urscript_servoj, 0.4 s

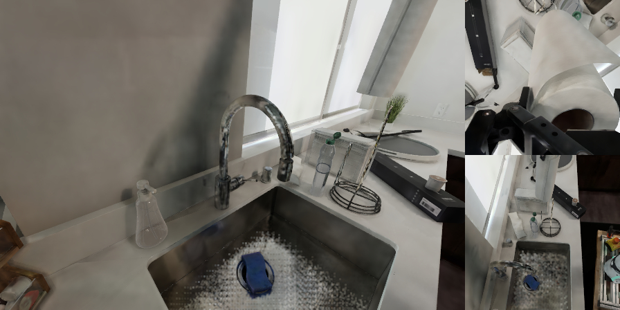R joints -16 -5 -7 -78 -2 89 12, 512 -222 632, 22 -11 -97, 57 82 4, 86. Camera 271 487 434, 75 -52 -42, -55 -83 5
servoj([-0.2706, -0.0909, -0.1168, -1.3614, -0.0373, 1.5473, 0.2078])
rq_move(7)

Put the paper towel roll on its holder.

servoj([-0.2738, -0.1523, -0.1073, -1.4269, -0.0914, 1.5084, 0.2813])
rq_move(124)
